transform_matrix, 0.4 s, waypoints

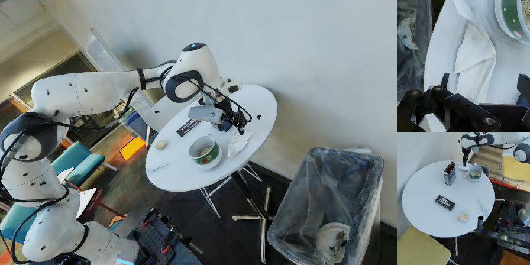R 603 -267 76, -2 12 -99, -6 99 12, 88. Camera 243 -761 509, 38 78 -50, 60 -62 -50
matrix: -0.998 -0.055 -0.017 0.603 -0.057 0.991 0.122 -0.267 0.010 0.122 -0.992 0.076; gripper: 0.088

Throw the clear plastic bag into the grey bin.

matrix: -0.998 -0.054 -0.010 0.605 -0.055 0.992 0.116 -0.263 0.003 0.116 -0.993 0.024
